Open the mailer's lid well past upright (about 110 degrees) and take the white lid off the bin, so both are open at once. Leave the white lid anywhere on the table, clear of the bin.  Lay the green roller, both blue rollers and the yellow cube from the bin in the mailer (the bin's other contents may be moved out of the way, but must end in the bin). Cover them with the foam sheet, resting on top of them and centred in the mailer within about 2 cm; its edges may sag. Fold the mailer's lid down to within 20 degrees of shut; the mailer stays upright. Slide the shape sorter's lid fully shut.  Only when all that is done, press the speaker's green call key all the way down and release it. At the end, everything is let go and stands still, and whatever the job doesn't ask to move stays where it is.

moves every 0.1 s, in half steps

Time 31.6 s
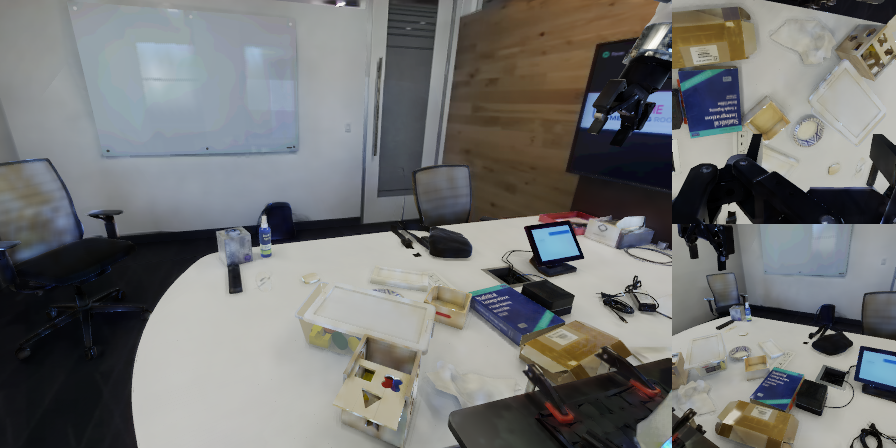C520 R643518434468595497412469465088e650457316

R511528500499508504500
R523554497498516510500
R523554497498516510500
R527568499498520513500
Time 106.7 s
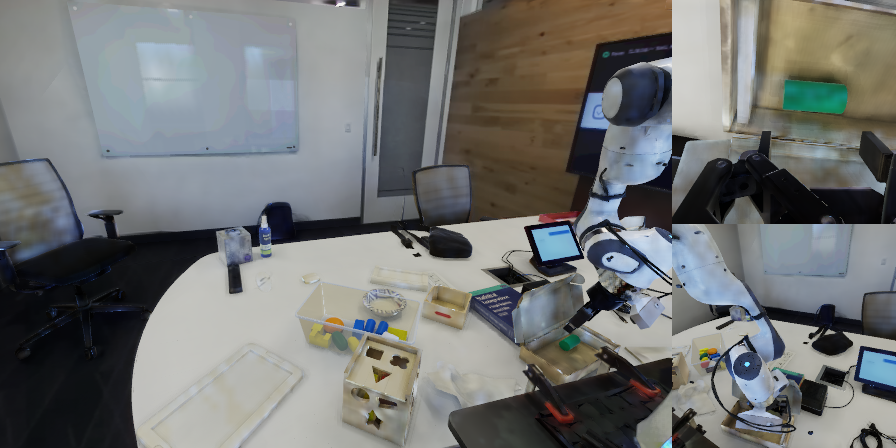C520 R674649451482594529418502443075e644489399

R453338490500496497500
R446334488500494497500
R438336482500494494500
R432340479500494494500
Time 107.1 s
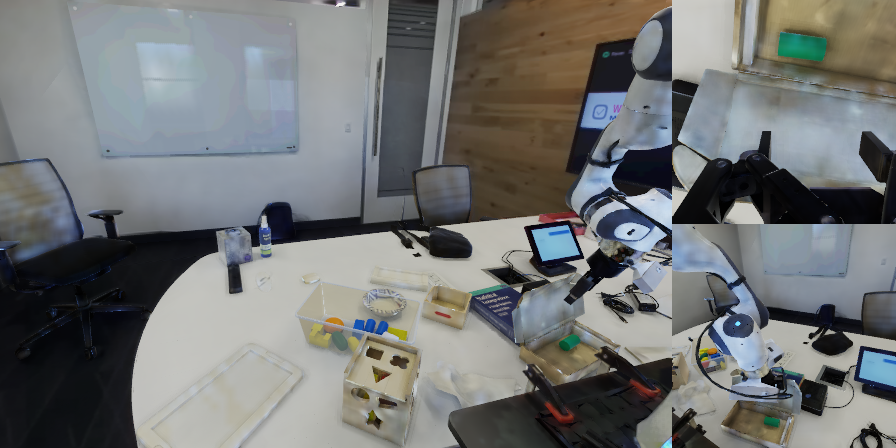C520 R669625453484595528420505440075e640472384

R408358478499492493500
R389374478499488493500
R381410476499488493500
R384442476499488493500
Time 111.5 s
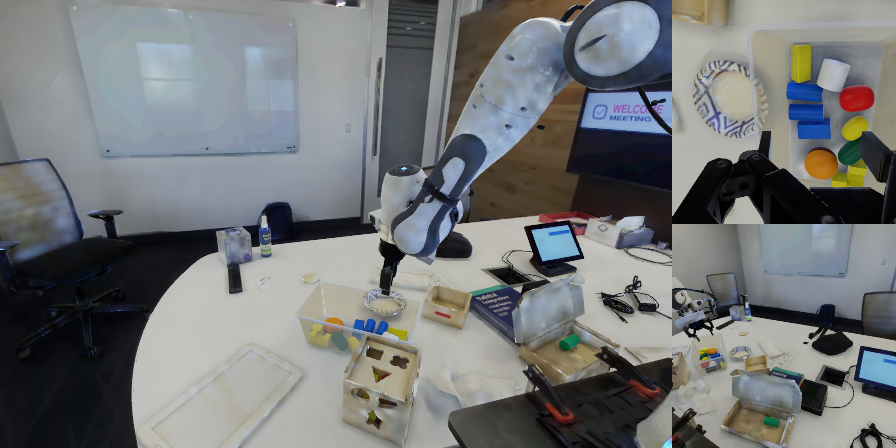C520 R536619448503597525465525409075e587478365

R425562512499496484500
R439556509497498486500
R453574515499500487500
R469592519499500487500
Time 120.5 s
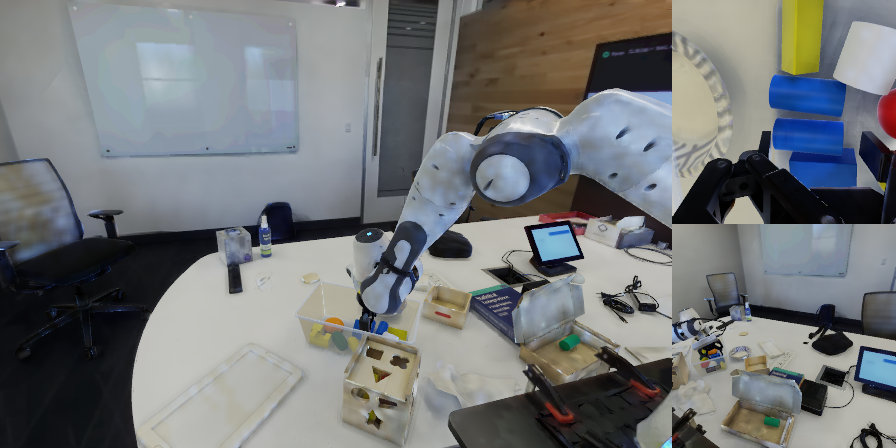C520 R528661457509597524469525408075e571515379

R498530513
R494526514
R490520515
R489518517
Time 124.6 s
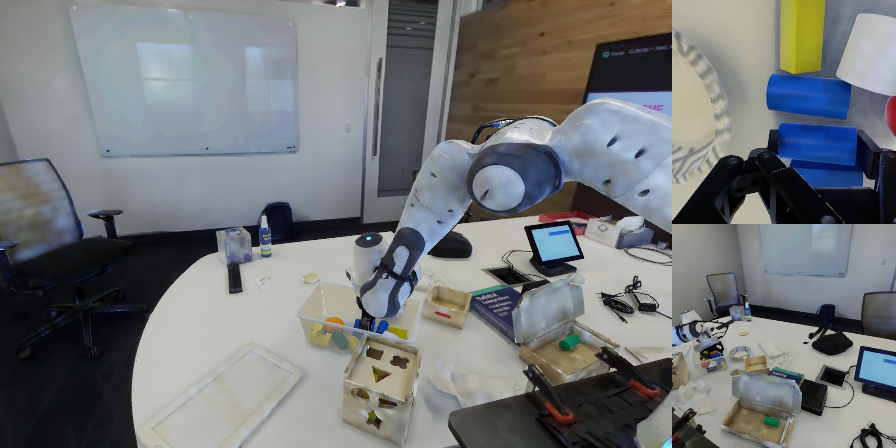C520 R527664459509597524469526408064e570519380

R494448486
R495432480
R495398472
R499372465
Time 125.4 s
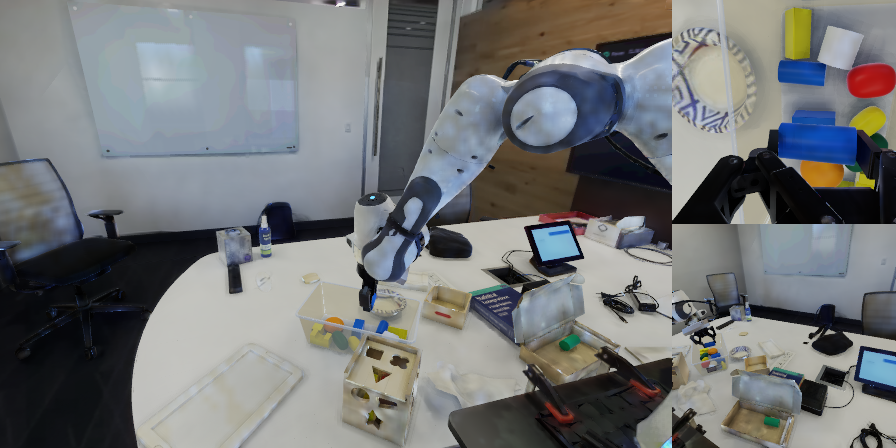C520 R527634453507597525467526409064e576494370

R604430471497514497490
R584454480499512496490
R578460485500510497490
R576460489501510499490
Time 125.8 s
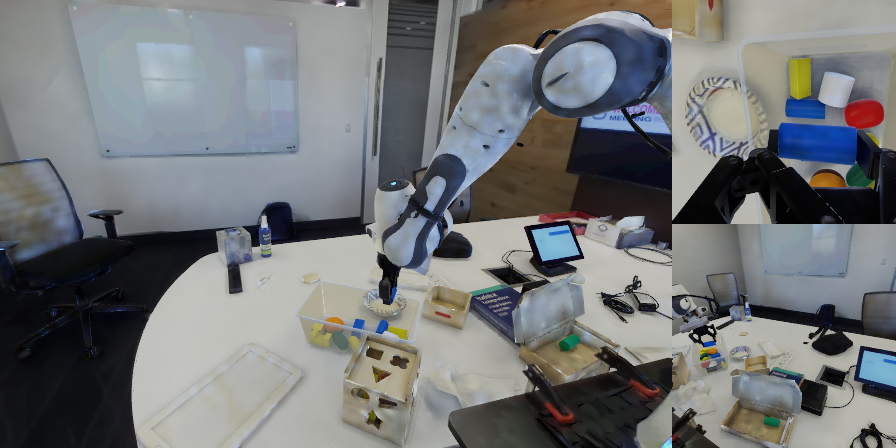C520 R541627450509597522462524411064e582484367

R582456492501512501490
R567460496503510503490
R569456496503510503490
R572454497503510503490
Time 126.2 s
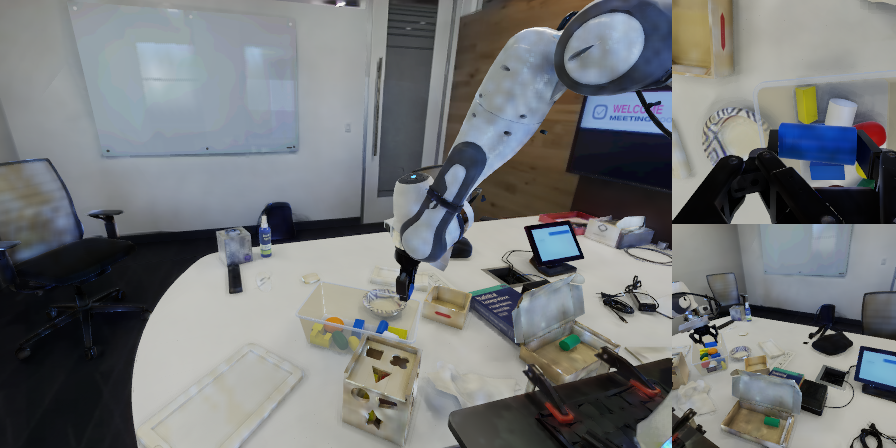C520 R552623448510597521457523413064e588478366

R581452499503510503490
R564456502504508501490
R566454502504510504490
R569454502504510504490
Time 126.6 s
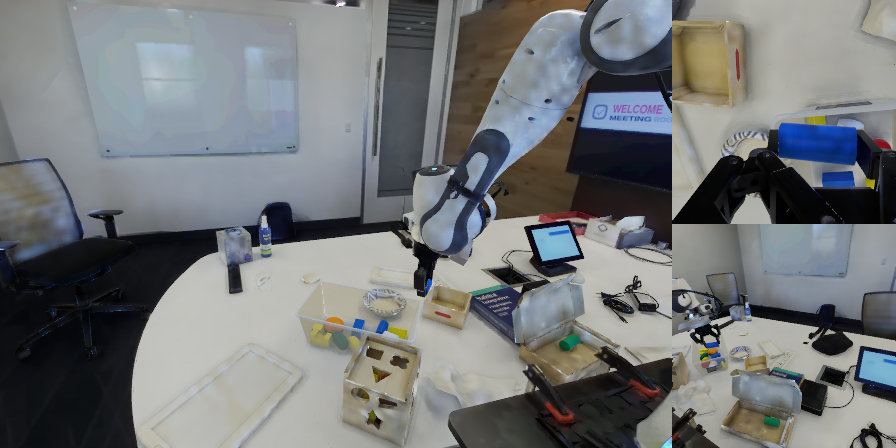C520 R563619447511597520452523415064e594472364

R579452501504512504490
R564456502503510503490
R565456504504510504490
R568456504504510504490
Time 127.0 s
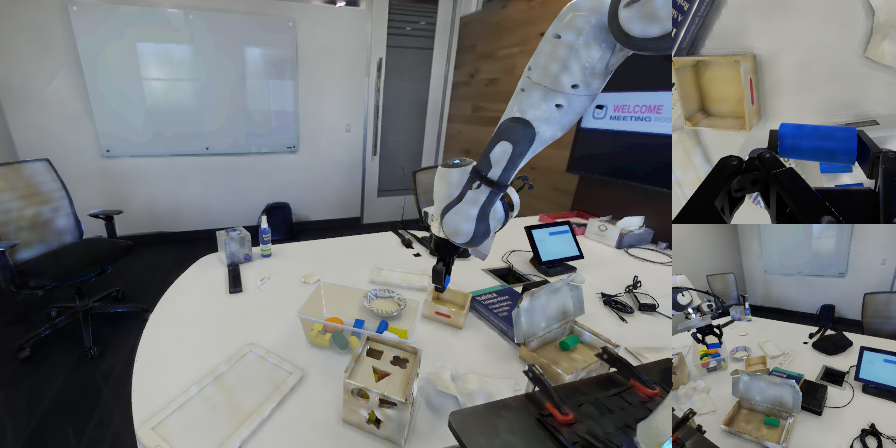C520 R575614446511598519447522418064e601468362

R579454504504512504490
R564460505506510503490
R564460505504512504490
R566460505504514504490
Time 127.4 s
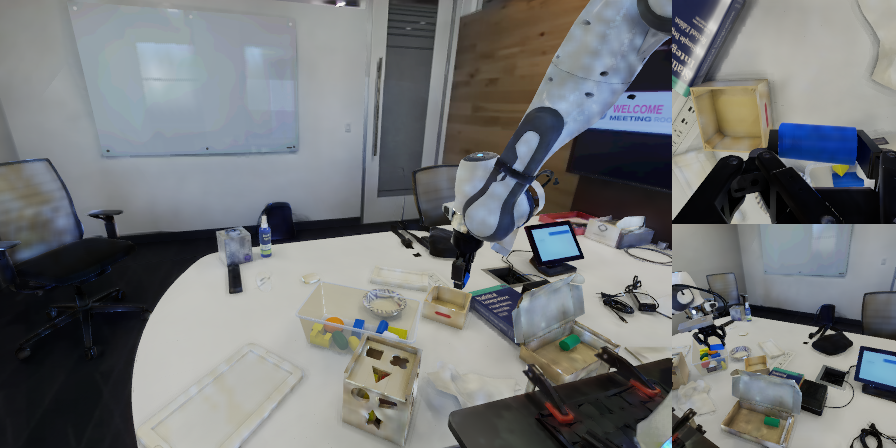C520 R587611444511598518444521420064e609464360

R576460506504516504490
R562464509506514503490
R564466508506514506490
R568466506506514506490
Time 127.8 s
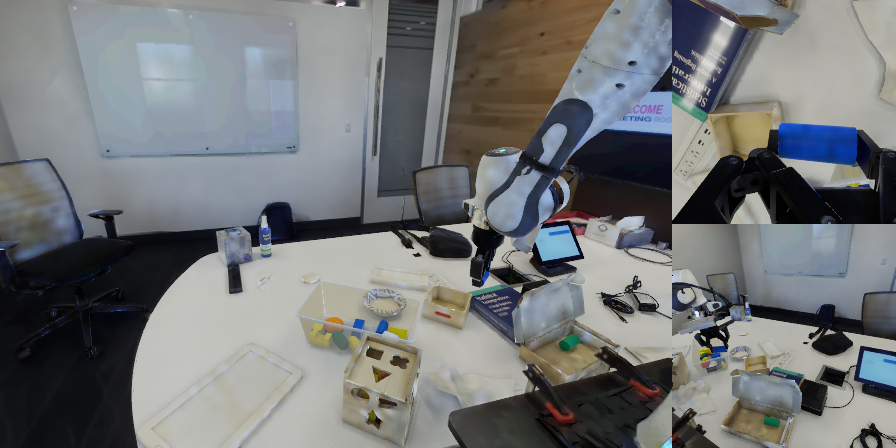C520 R599609443512598517439521423064e616461359

R579466509506516506490
R564468513507514504490
R566470513506516506490
R573472515506516506490
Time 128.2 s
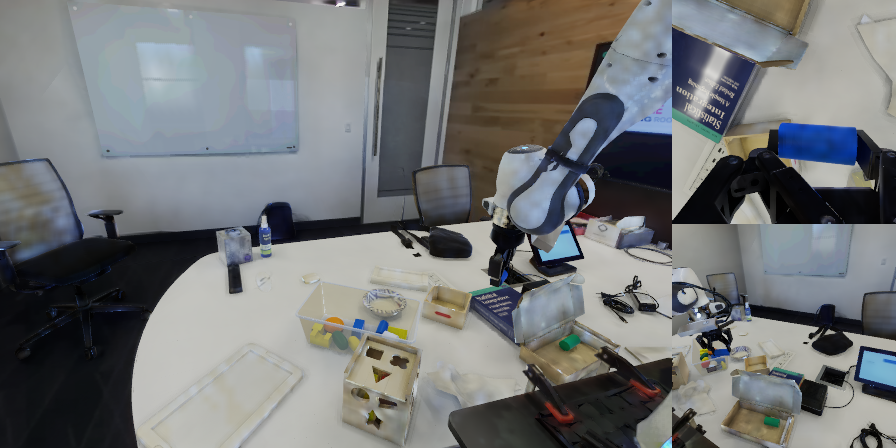C520 R609607441512598516435520427064e624459357

R586472516507518504490
R576474521507516504490
R579474521507516504490
R582476521507516504490
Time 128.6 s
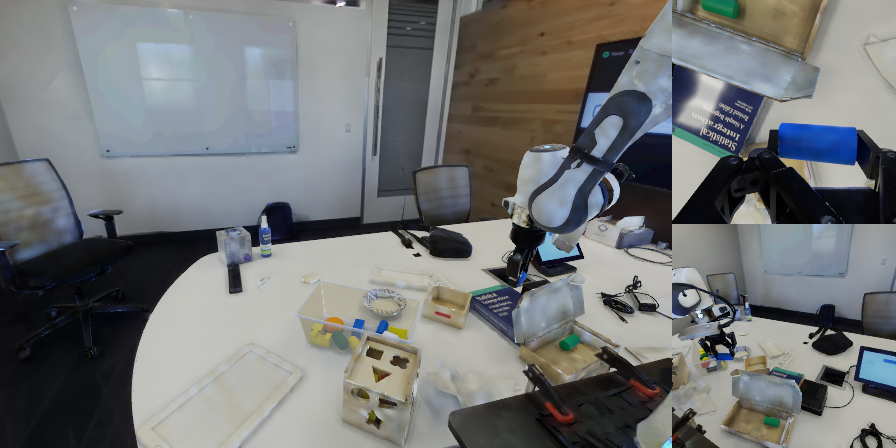C520 R621606439512598514430519431064e630457356

R593476521507518504490
R580478522507514504490
R585476524507514504490
R590478524508514503490
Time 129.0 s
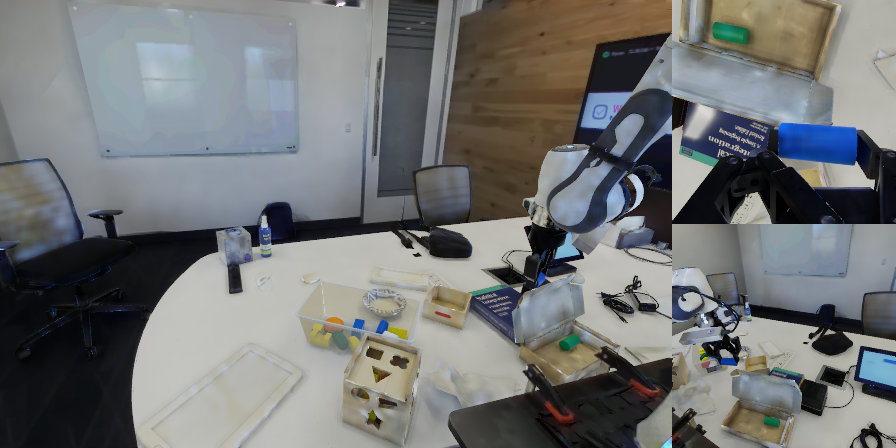C520 R632606438511599513425517436064e635457354

R602478524508514503490
R587478524507510501490
R592478522507510501490
R596476524507512501490
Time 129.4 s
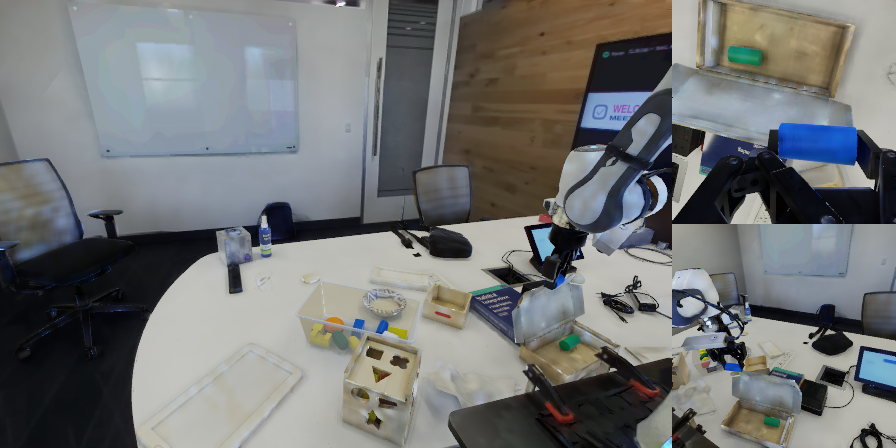C520 R643606436511599512421516441064e639457353

R607478524507514501490
R592478525507512501490
R593484524507512501490
R597490525507514501490
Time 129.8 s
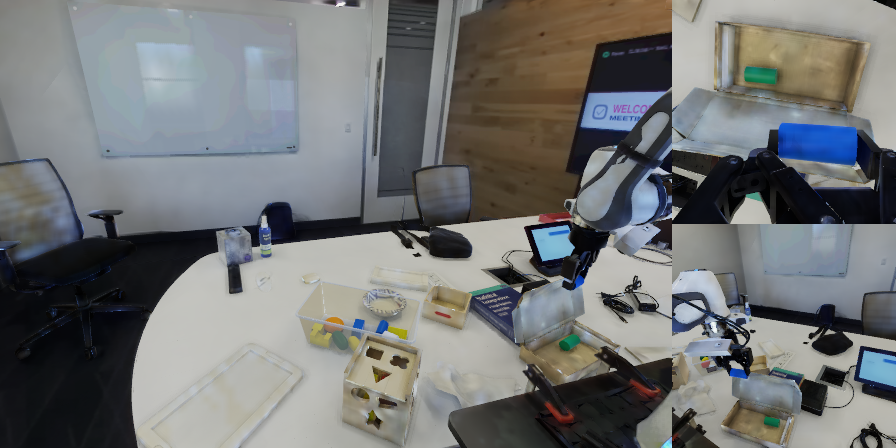C520 R654606435509599512417514446064e641457353

R610496524508514500490
R602496527507512496490
R600514528506510492490
R593532529504508490490
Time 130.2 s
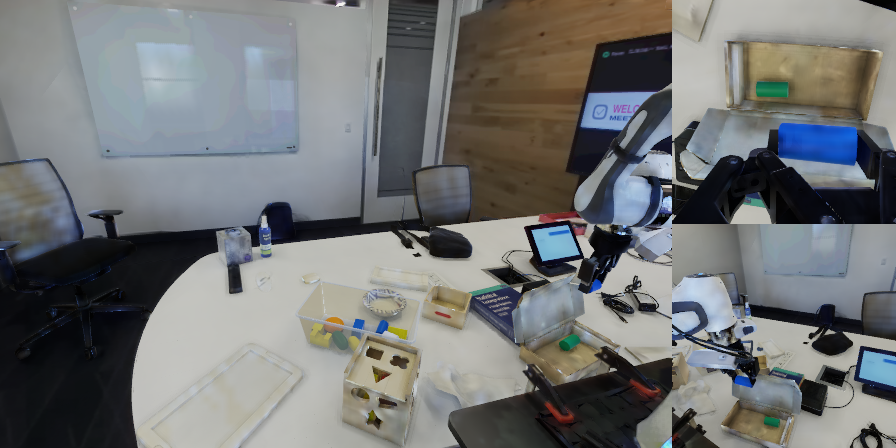C520 R664608434506599513413511451064e639458357

R597550534504508490490
R589544533502506487490
R572560536500504489490
R552570542501502493490
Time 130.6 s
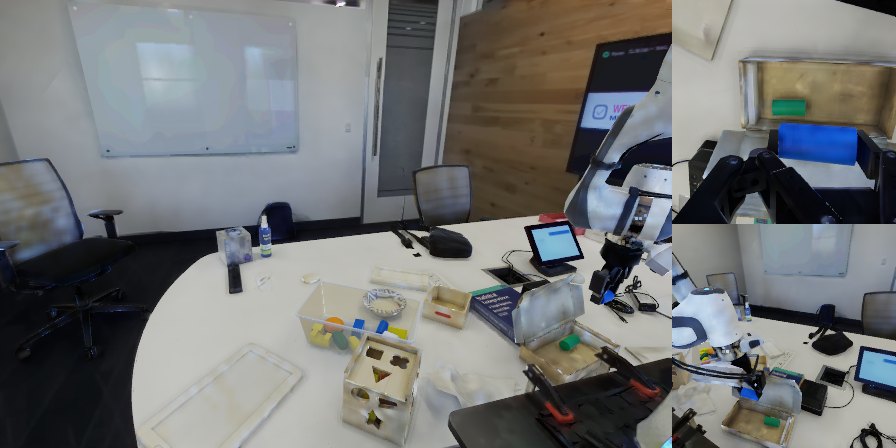C520 R673616433509599512412513454064e635462368

R541584544503502494490
R536572543
R533582543
R526588544
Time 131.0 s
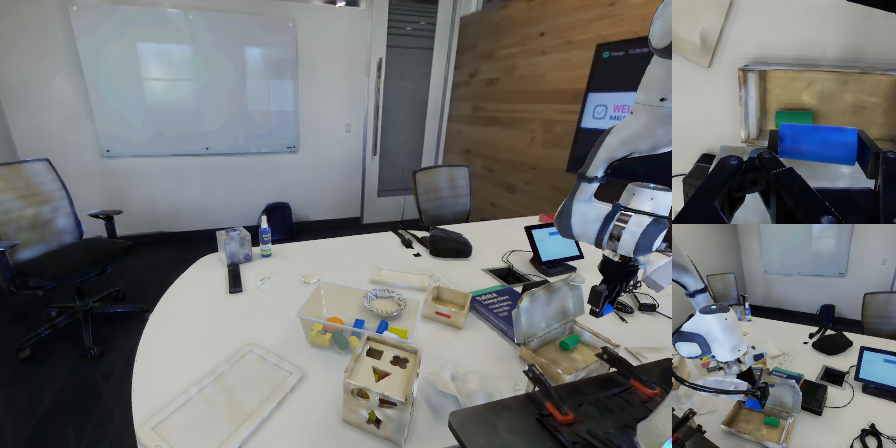C520 R676627433510599512412514454064e639469380

R522598545
R519584543
R519592543
R518596541
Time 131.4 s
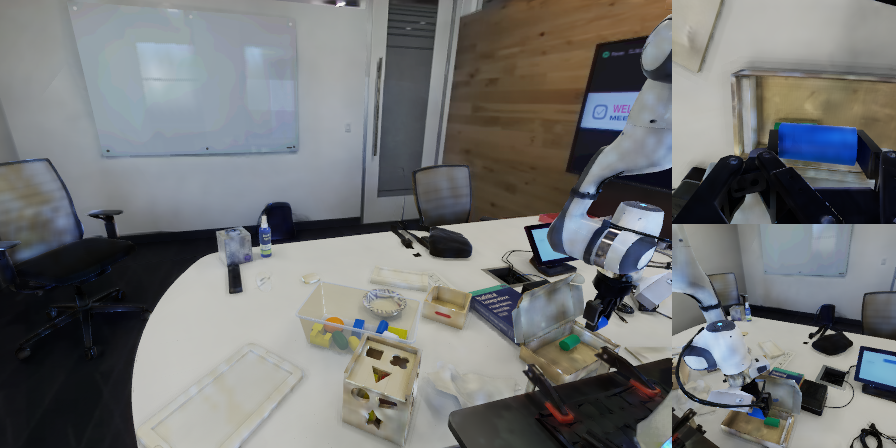C520 R677638434511599511413515454064e647477389

R515590541
R515594538
R514590537
R512578538
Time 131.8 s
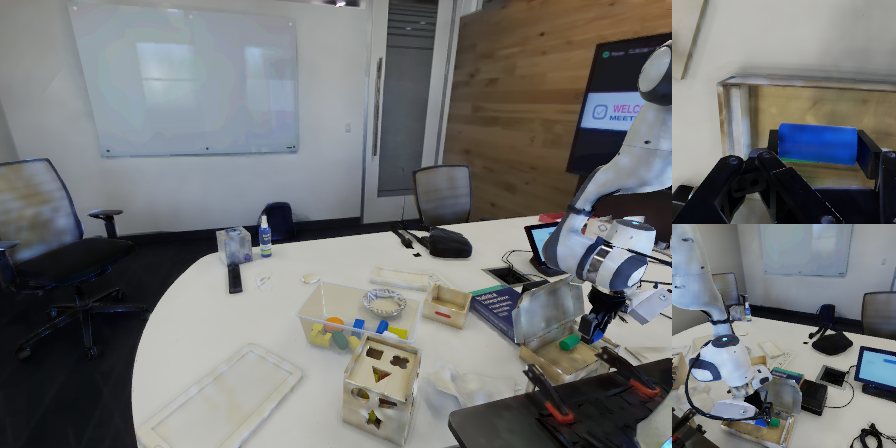C520 R677649434511599511413515454064e654486395

R511572537
R511562537504502501490
R510554535506502503490
R508548534507504501490
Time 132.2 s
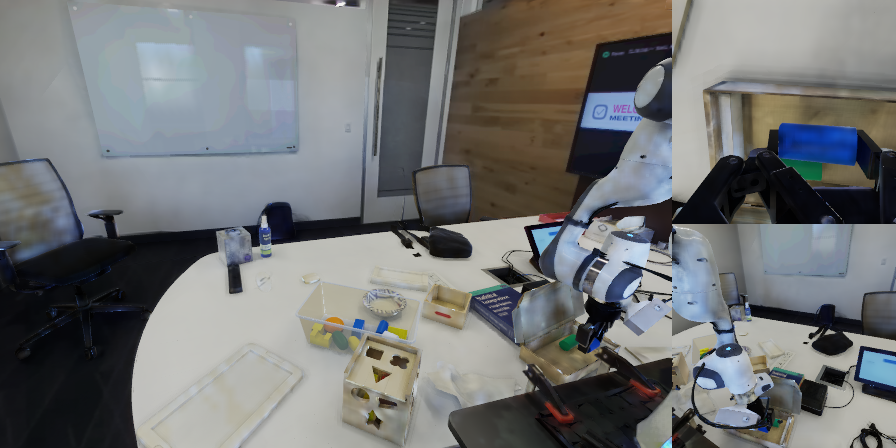C520 R677656435511599511413515453064e658493399

R508536534507504501490
R508534531506504503490
R507532530506504503490
R507532530506504503490
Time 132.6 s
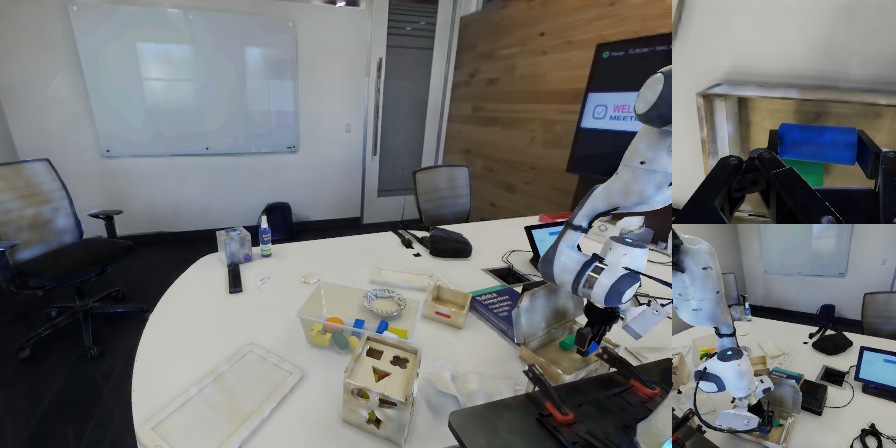C520 R677659435511599511413515453064e660496400

R507534530506504500490
R508534528506504500490
R505530528506504500490
R505526528506504503490
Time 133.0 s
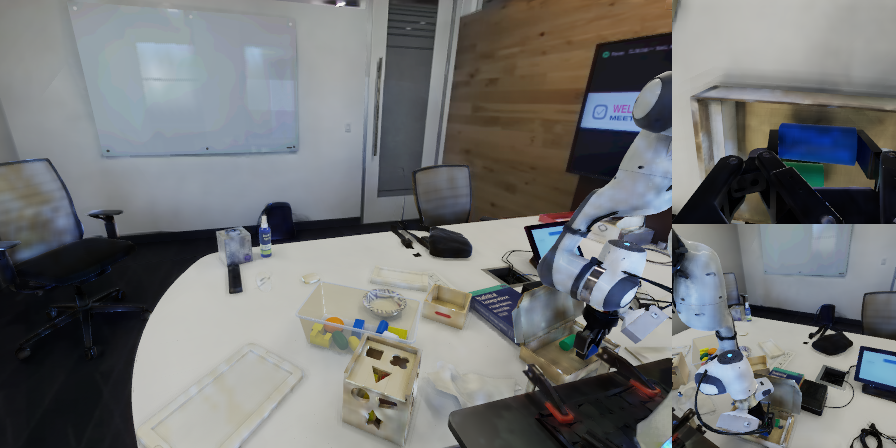C520 R678661435511599511413515453064e661498401

R505520528506504503490
R507518530506506503490
R507516530506506503490
R507516530506506503490
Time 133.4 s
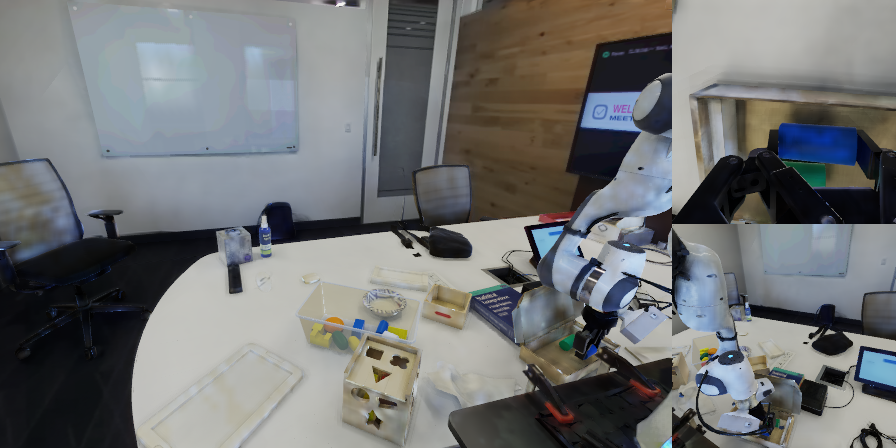C520 R678662436511599512413515453064e662499401

R504516524506506503490
R504512516
R501508507
hold
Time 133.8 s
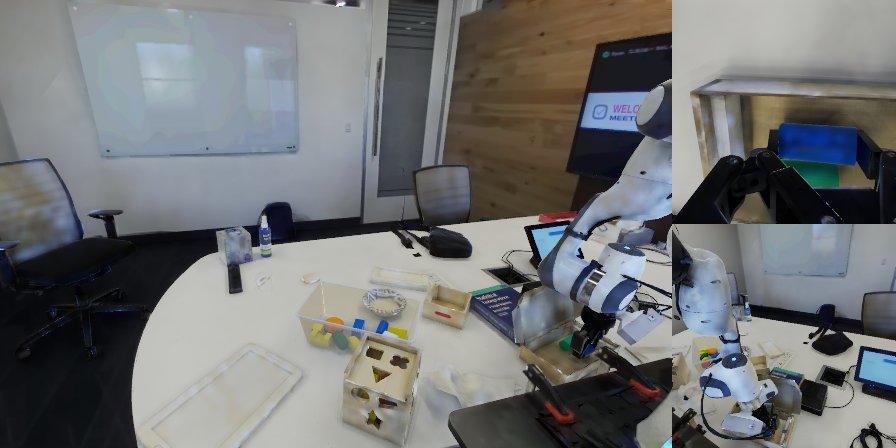C520 R679664438510599513412515455064e664501401

hold
R497496500
R499494499
R500496497
R500496497
R500496497
R500496497
R500496497
R500496497
R500496497
R500496497
R500496497
R500496497
R500496497
R500496497
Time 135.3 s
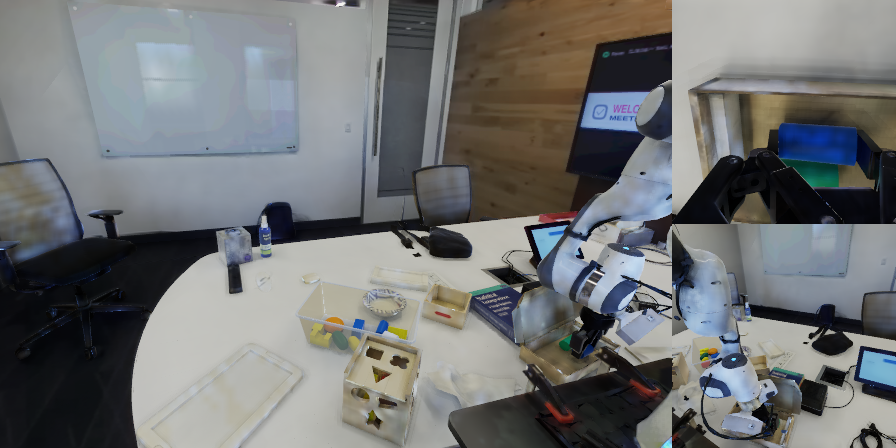C520 R678664439510599514412515456064e664502402

hold
hold
hold
hold
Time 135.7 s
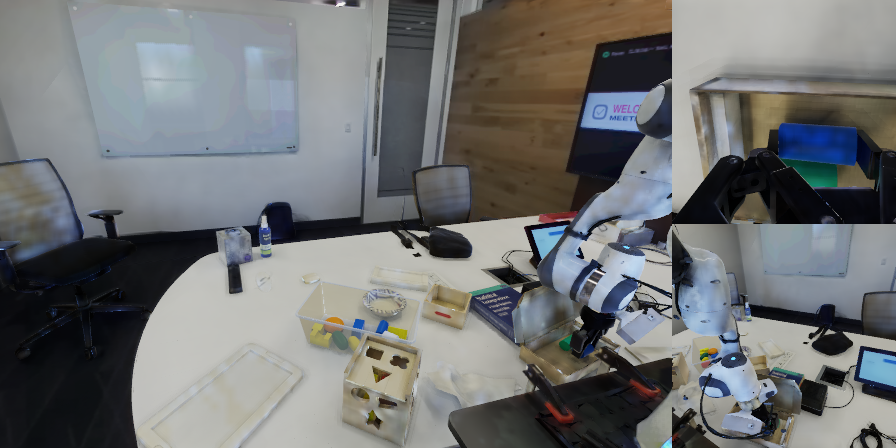C520 R678663438510599514412515455064e664501401

hold
hold
R500502500499500499514
R500502500500500500514
R499502501500500500514
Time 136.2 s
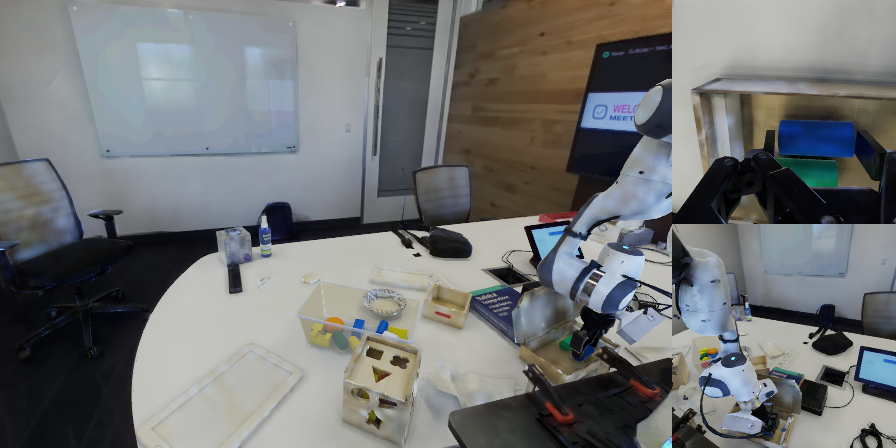C520 R678663438511599513412516455073e663501402

R499500501500500500509
hold
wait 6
R500476497
R499450496
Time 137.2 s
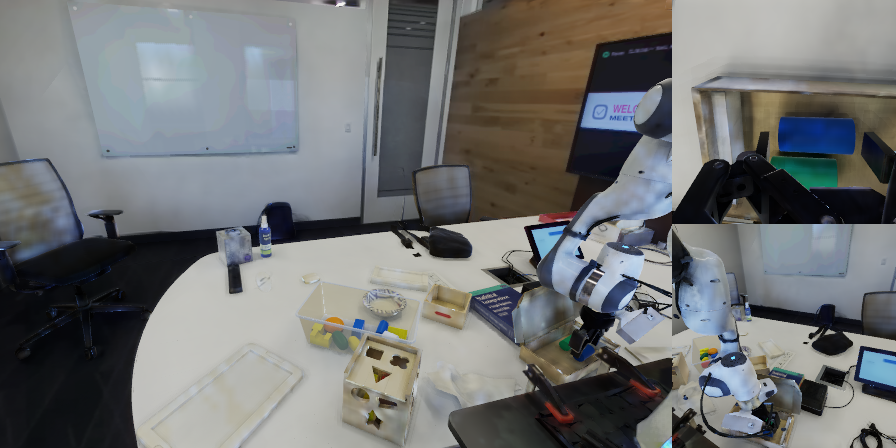C520 R678662439511598514412516455078e662500401

R494418494
R486394491499502501500
R472366491497506503500
R460346494497508503500
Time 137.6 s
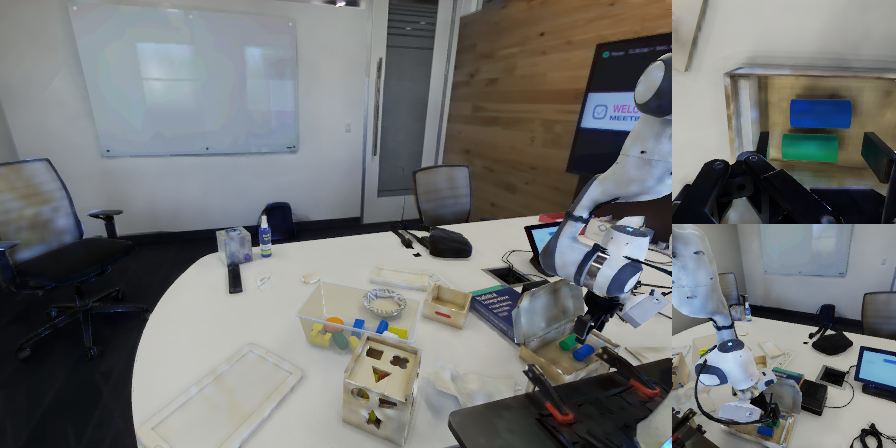C520 R679649439513598513412517456078e654488396

R452336494497508503500
R453374492499506504500
R452384491499506504500
R466420483499506504500
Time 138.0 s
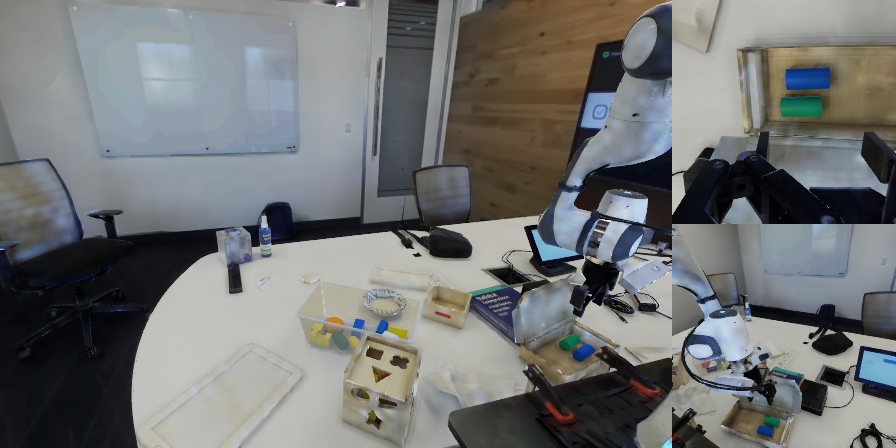C520 R673629441513598513410517459078e634473385

R472420486499506501500
R473434490
R459410495499506501500
R429400502499512501500
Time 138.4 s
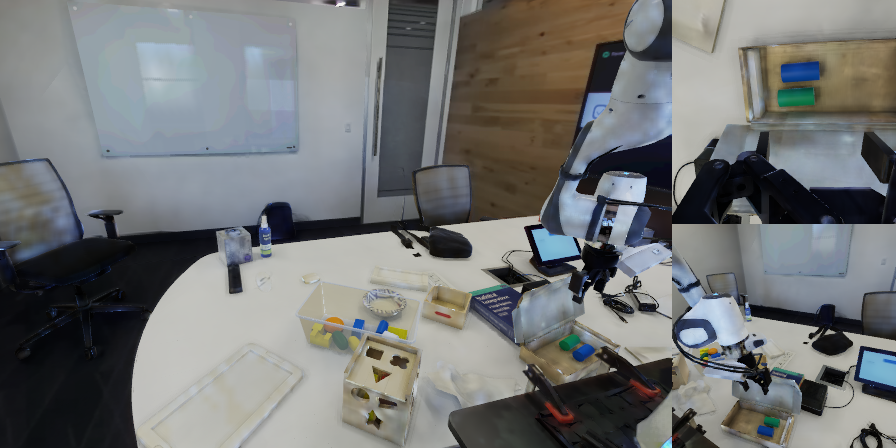C520 R670620440514598512409518462078e626467376

R402390509497520500500e446448374
R382406512499522501500e442460386
R373424516500526500500e435474405
R371438520500526497500e427488420
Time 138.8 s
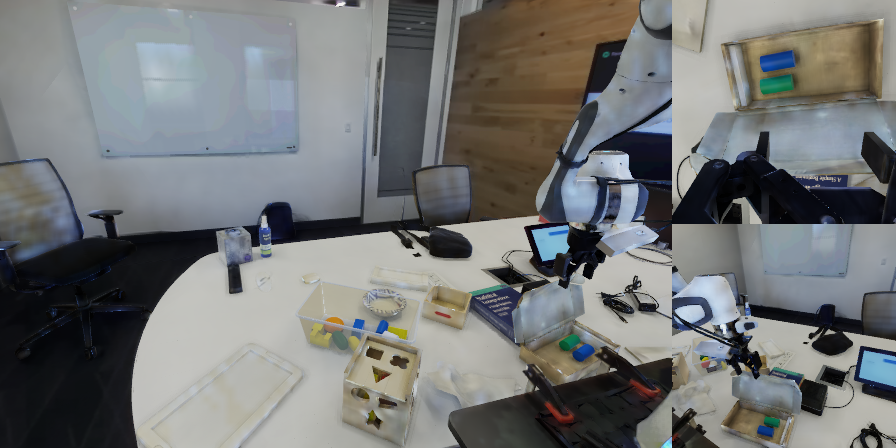C520 R656609440515599509406517471078e618462363

R401454522501520496500e438496443
R415466527501518493500
R436476532502518490500
R437478539502520490500
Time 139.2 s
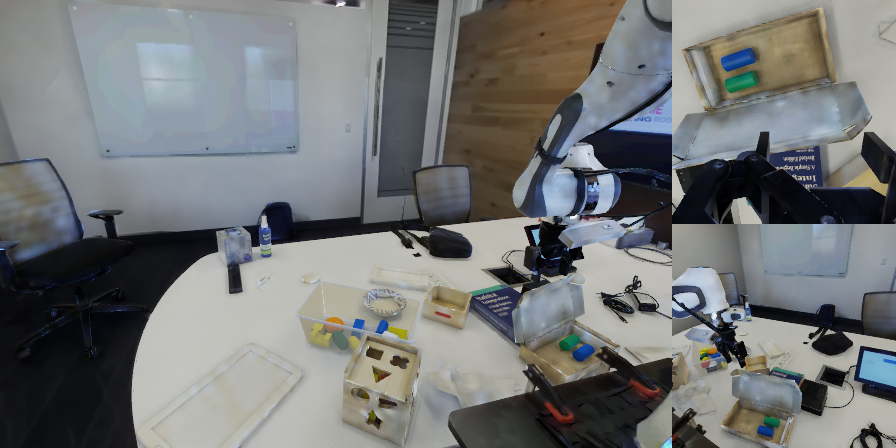C520 R639606440515599505403516481078e610461355

R453478543502514490500
R443480547504514490500
R433484546504516490500
R417486547503518492500
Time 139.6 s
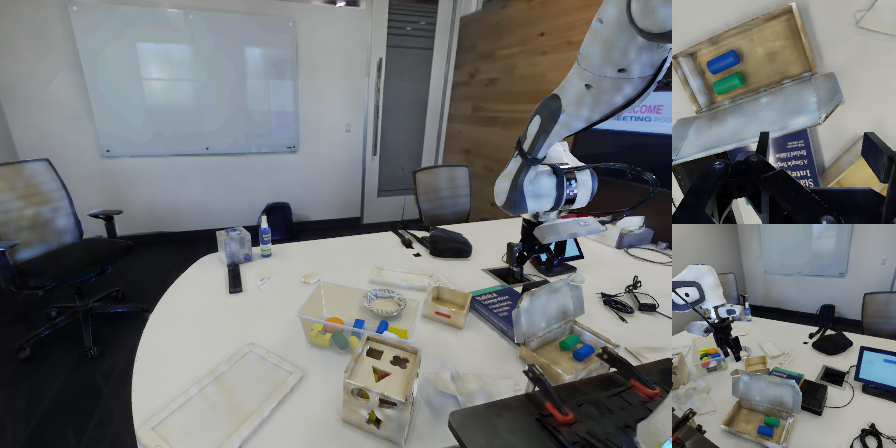C520 R629605441517598503402518491078e603464353

R433488543503514492500
R430488546502514490500
R426492544502514490500
R413492546503516492500
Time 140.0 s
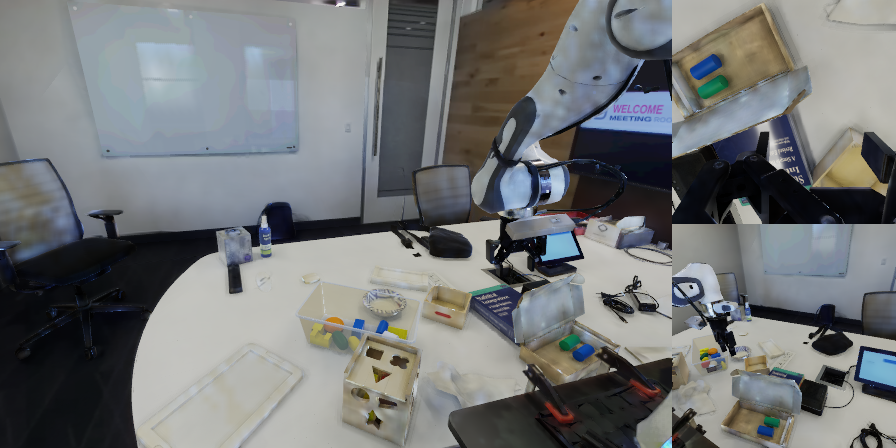C520 R618605443520598500402520499078e596467352

R429494542503512492500
R426498542503512492500
R420502542501514493500
R409504541501514493500
